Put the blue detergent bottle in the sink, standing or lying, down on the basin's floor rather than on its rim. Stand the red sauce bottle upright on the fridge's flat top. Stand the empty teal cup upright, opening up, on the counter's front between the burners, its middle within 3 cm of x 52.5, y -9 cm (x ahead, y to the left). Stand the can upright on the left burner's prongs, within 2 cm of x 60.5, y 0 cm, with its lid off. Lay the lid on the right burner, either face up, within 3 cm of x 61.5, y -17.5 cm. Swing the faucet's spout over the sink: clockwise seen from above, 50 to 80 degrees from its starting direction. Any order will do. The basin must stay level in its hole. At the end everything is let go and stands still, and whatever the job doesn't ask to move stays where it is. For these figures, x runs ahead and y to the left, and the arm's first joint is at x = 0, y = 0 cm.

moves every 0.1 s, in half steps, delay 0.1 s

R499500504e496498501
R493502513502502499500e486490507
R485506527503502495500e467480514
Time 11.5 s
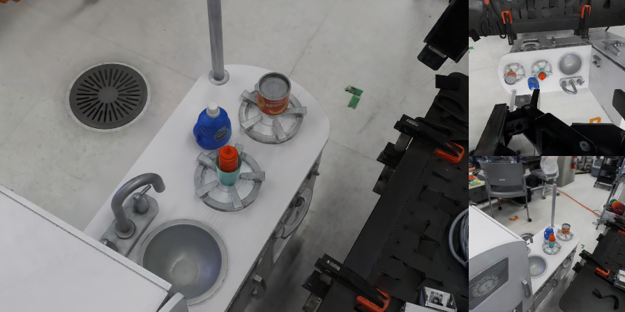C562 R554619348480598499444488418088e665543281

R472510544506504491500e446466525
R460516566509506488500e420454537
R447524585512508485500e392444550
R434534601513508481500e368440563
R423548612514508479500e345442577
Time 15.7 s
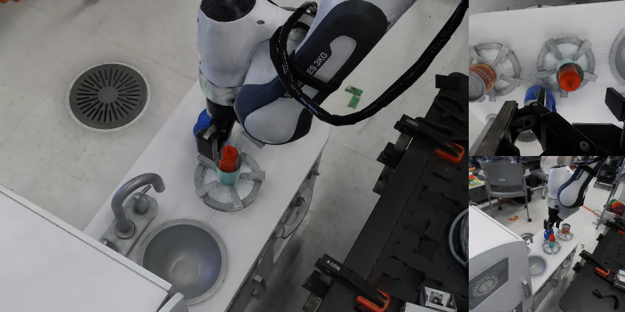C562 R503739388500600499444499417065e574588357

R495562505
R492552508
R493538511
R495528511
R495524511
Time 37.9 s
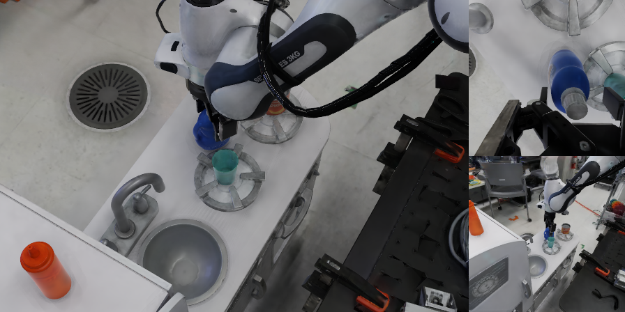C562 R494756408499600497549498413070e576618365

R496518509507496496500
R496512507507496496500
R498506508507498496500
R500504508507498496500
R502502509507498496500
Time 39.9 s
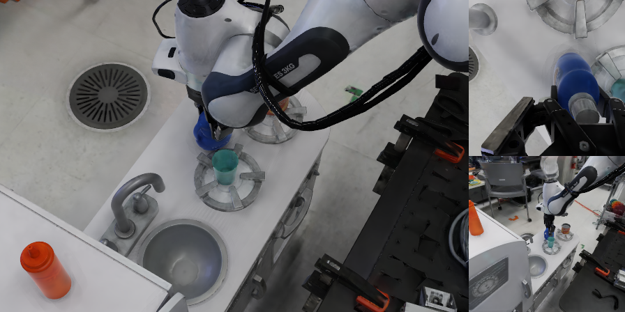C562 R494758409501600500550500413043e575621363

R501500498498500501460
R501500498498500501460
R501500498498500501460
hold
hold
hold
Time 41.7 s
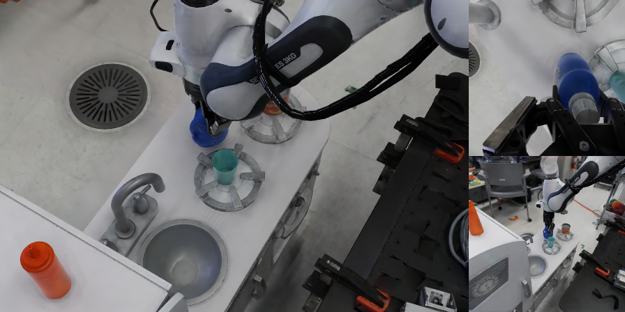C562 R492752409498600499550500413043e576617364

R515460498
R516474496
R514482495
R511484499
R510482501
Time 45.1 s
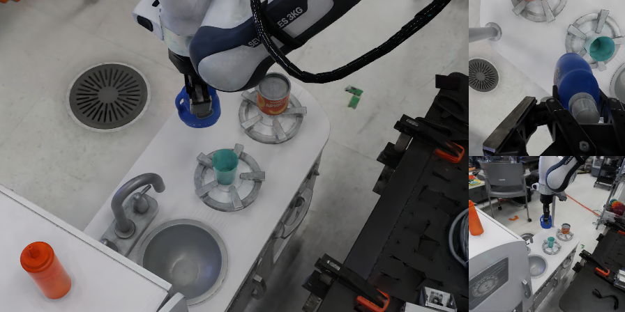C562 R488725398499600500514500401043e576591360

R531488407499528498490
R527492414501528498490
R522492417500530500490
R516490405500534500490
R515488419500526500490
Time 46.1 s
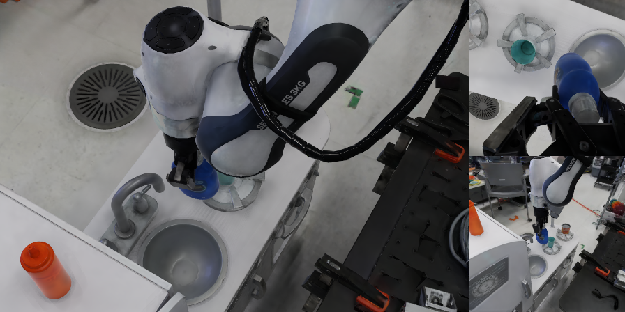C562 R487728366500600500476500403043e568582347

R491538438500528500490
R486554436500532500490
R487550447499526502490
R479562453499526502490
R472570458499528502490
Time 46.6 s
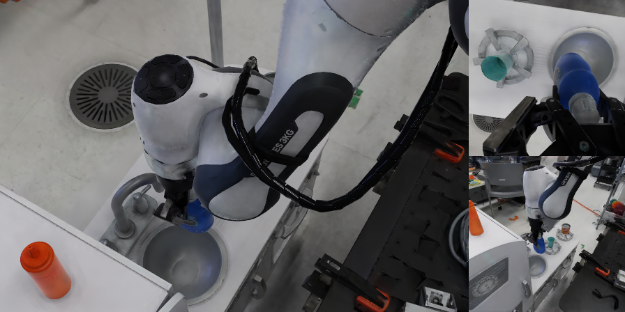C562 R485735356501600501459501409043e562586341

R467580460499532502490
R468588463499528502490
R471592468499522502490
R478594480498514501490
R484594490498508501490
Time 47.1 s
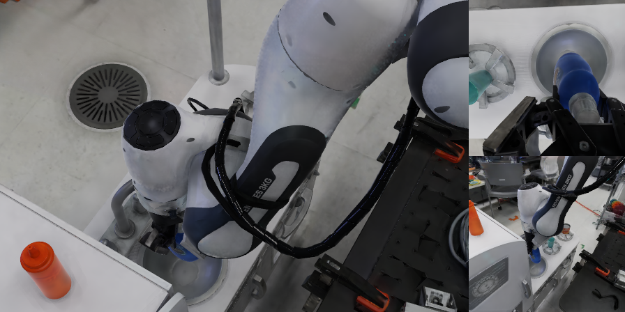C562 R481749349501600501445501416043e556597336

R488592497
R491588502
R492568500
R492560498
R492552498
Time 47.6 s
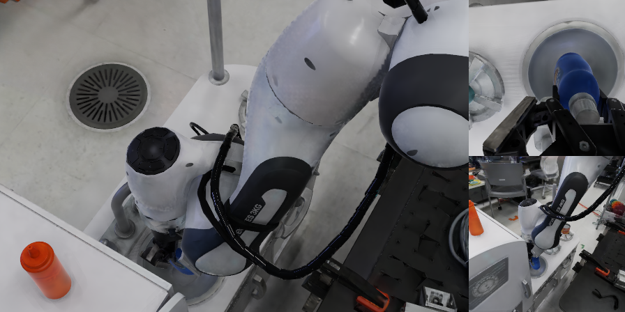C562 R481762349501600500444501417043e554609336

R492546498
R495542497
R495534497
R497530497
R497528497
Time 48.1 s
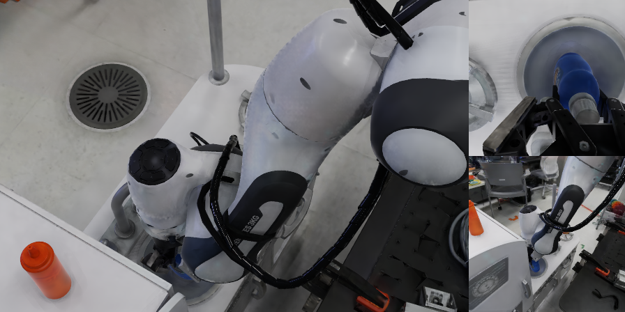C562 R480768349501600500444501417043e554616335

R499526498
R499526498
R501528496
R501522496
R501518496
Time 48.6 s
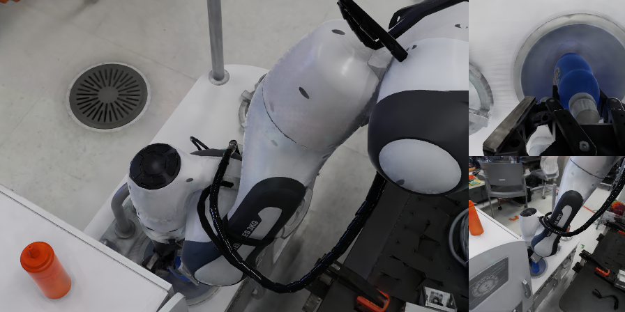C562 R480771349501600500443501418043e554619335

R501512496
R501508496
R501508496
R503508497
R503508497
R502506499
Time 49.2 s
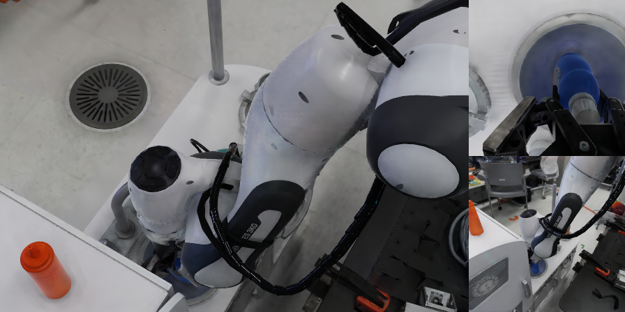C562 R480772349501600500443501418043e554620335

hold
hold
hold
hold
R498498499499500502522
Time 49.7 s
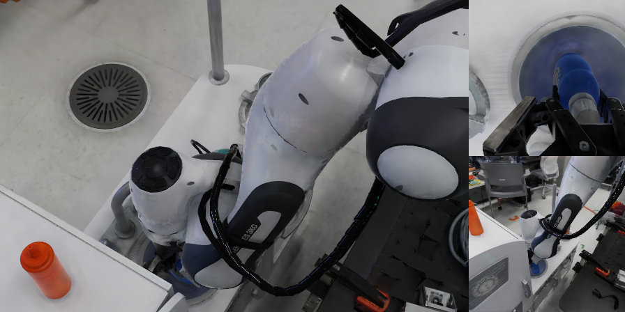C562 R480773349501600500444500417043e554620335

R498498499499500502522
R498498499499500502522
R502498501500500500515
R504476499501500498506
R504452499
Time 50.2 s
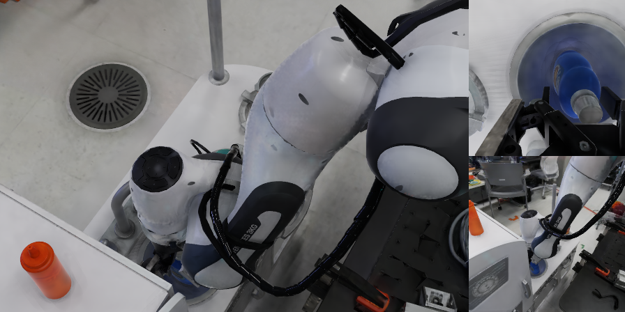C562 R479773349500600500444500417065e554619335

R506408502
R510368503
R520340520
R532326535
R542368528498502493500
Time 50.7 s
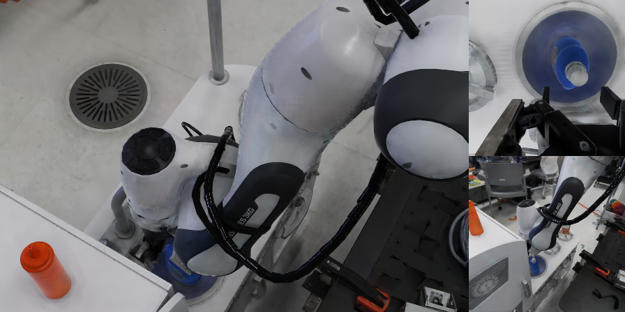C562 R475756353497600502444500417065e554608336

R553378543496502493500
R556388556494500492500
R539390579494500492500
R524390597494500492500
R499412591496500493500
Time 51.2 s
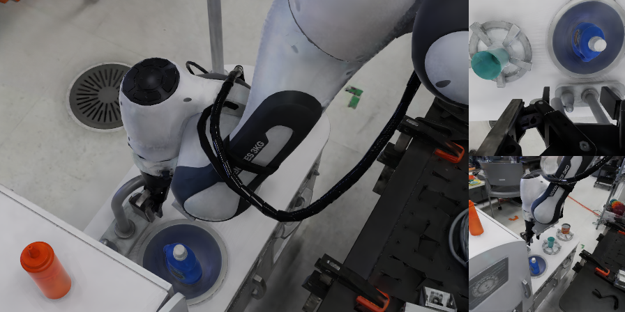C562 R478737368498600502443500418065e560593342

R478438577495498495500
R459464564495498495500
R463482538495498495500
R455508538495500497500
R447528544495500497500
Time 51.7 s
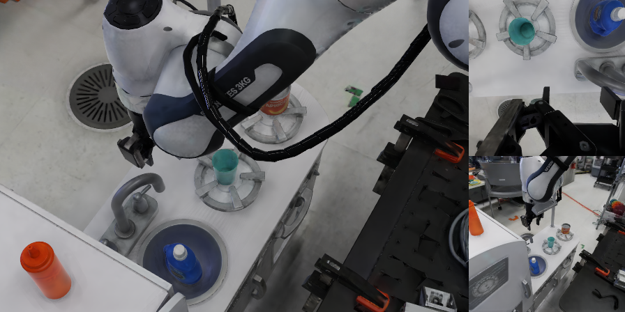C562 R473728382499600502444501417065e562594346

R454532542
R465554530
R477574519
R491574494
R502564476
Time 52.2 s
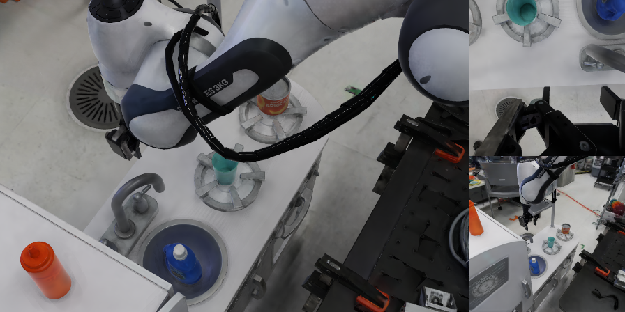C562 R468737387499600501444500417065e560605347

R513538460
R518512453
R525496453
R533488451
R537480452
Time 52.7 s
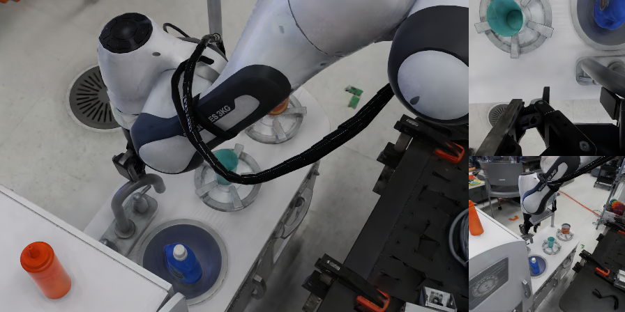C562 R470745380498600499445498416065e560609346

R537476454503504495500
R534476455503504495500
R531478459503504495500
R528478464505502495500
R527480470505502495500
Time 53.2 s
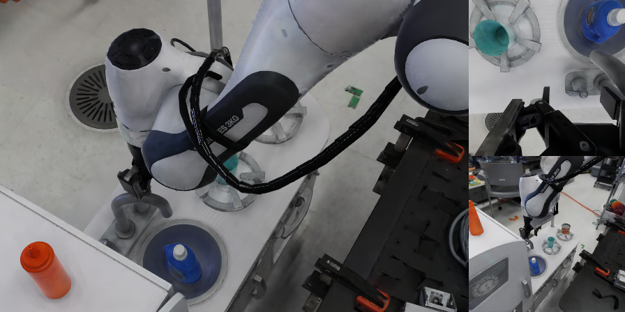C562 R472744373498600497445497417065e560605346

R524480479505502495500
R522480481505502495500
R519480482505502495500
R518482486505502495500
R517482484505502495500
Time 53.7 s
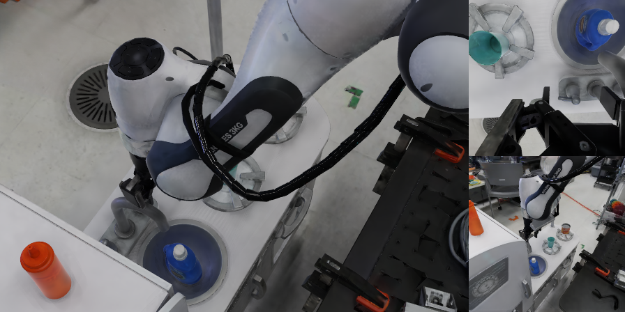C562 R473744369498600497445496417065e559603345

R515482483507502496500
R516482486507502496500
R515482489507502496500
R516482494505502495500
R516482500505504495500
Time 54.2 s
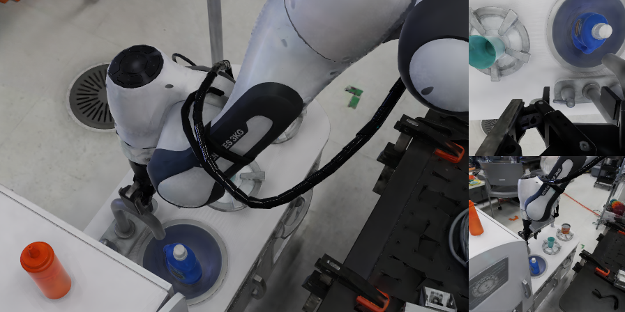C562 R473744367498600497445497417065e559602344

R516482500505504495500
R516482500505502495500
R515482500505502495500
R511486499
R509492498
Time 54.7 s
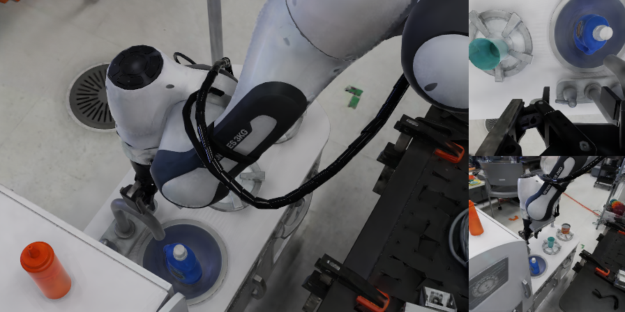C562 R475742367499600500444499417065e559600343

R504498499
hold
R500504500
R499504502
R498504499
R498504499
R498504499
R496504501
R496502501
R496502501
R501504504e500502500
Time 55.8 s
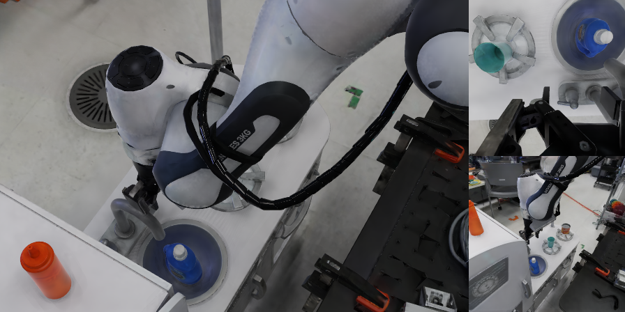C562 R476742367501600500444501417065e559598343

R519506515498498499500e500496500
R545508532496496499500e501484496
R573508552494496498500e503472495
R596500568496496501500e504458491
R608488584e509446490
R610474586500500506500e509438488
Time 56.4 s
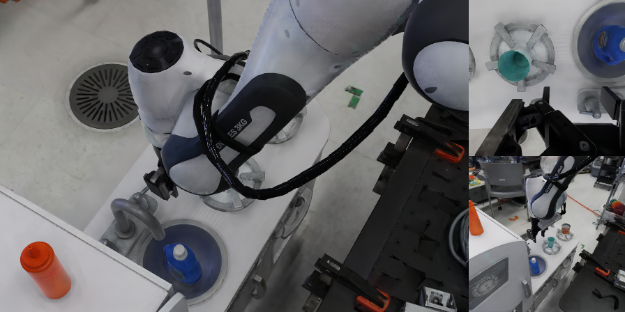C562 R487745378503600498444500417065e559596342

R600466578502500507500e510438486
R577466553503500505500e509446488
R547474525e507460489
R524482502
R510488492
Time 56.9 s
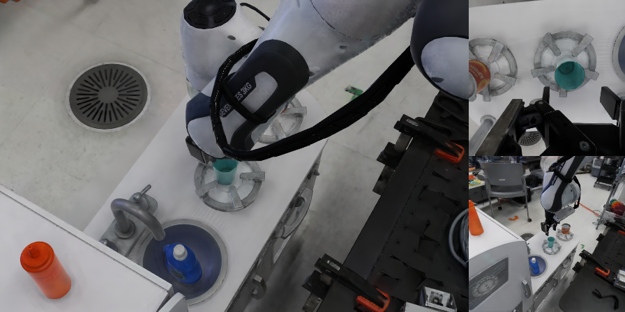C562 R500741389503600499443501418065e560591342

R506492491
R507492496
R508492500
R508492500
R506492500
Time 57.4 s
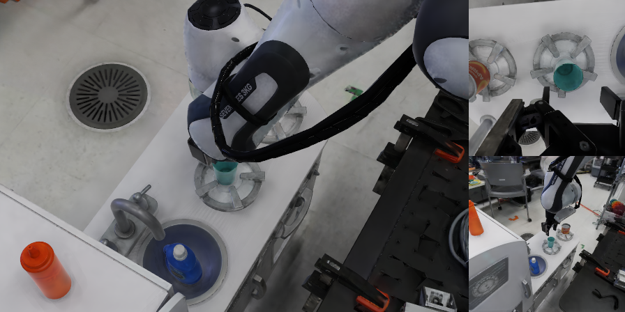C562 R501741388501600500444500417065e560589341

R502496499
hold
hold
hold
hold
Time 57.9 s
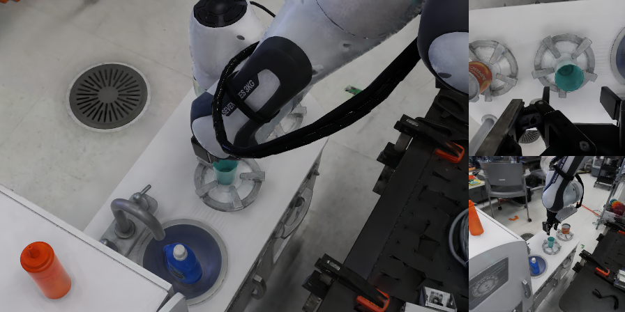C562 R501740388501600500444500417065e560588341

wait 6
R498520501500500500515
R498538501498500499515
R498562501499500498512
R495576503
R491568504499500498500
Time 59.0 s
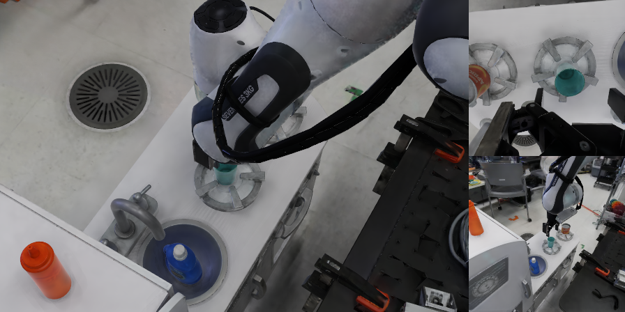C562 R502745387502600499444500417080e560591341

R488564507
R485554509498502499500
R485548509
R488542507
R490536506496502499500
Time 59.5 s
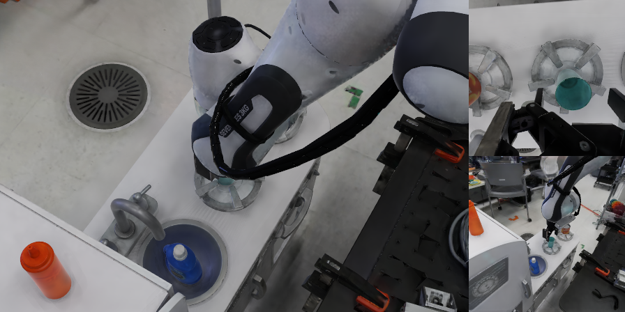C562 R502753387503600499445501417080e558599342

R492532506
R492530506
R495530505
R495530505495504497500
R495526505495504497500
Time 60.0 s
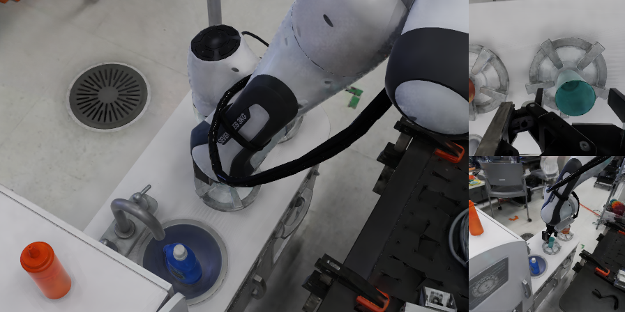C562 R502757388503600499445501417080e557604342

R495518505497504497500
R497514505
R499510504
R499508504
R499508504
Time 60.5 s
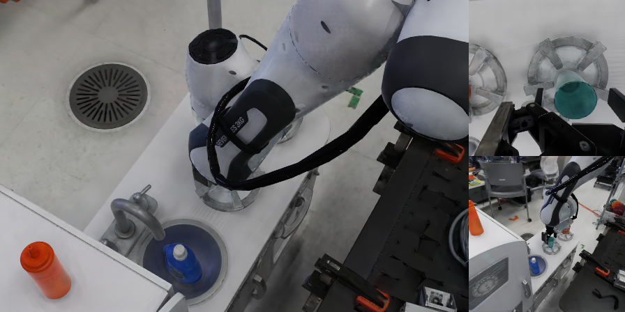C562 R501759388504600498445501416080e557606342

R501506504
R501506504
R501504502
hold
hold
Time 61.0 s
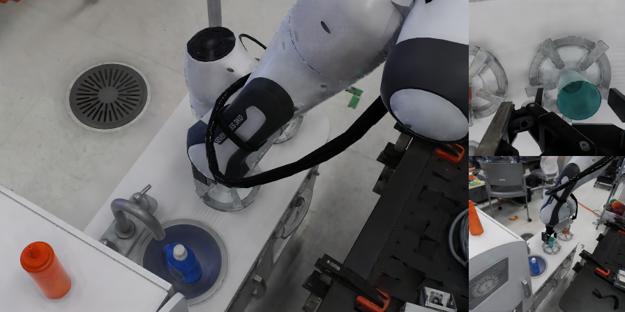C562 R501760389505600497443501418080e557607343

hold
R499498498
hold
hold
hold
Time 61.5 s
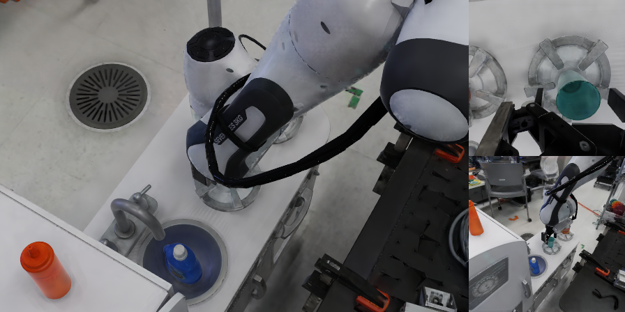C562 R501760388505600497443500418080e558607343

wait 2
R502498501500498500460
R500498500500500500460
R501498498500500500460
R501498498500500500460
R501498498500500500460
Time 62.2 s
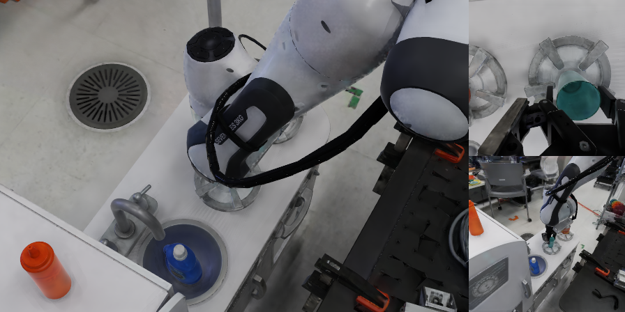C562 R501760388505600497444500417049e558607343

R500498500500500500460
R501480498500500500460
R501462498500500500460
R501444498
R502430499
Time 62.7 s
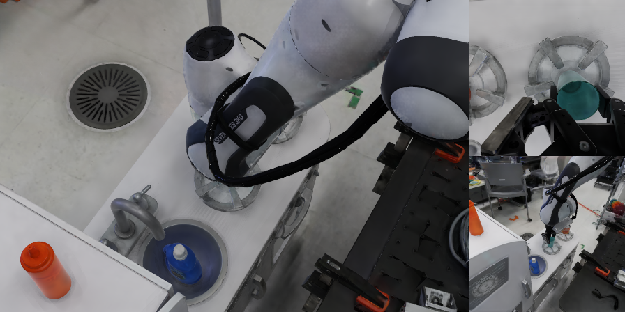C562 R501758388505600497444500417048e558606343

R502440499
R507456496
R515476491
R517488490
R515494491
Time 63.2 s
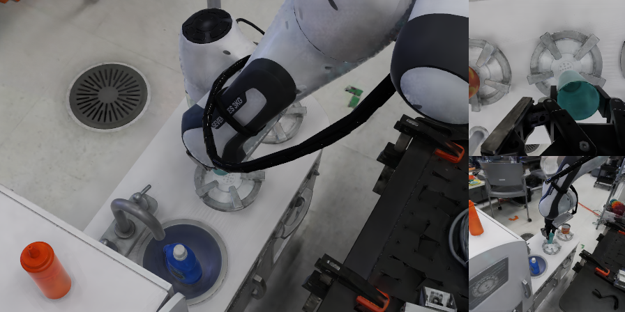C562 R500752389504600497443500418048e558600343

R512494493
R507492496
R503492497
R500494500
hold
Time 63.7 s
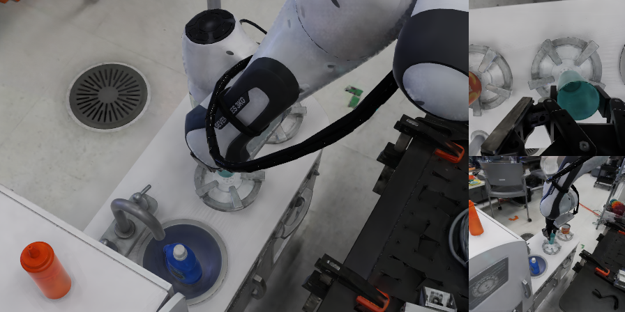C562 R501751388505600497443500418048e559599342

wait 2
R499504504
R499502504
R498502506
R501502504
R499502504
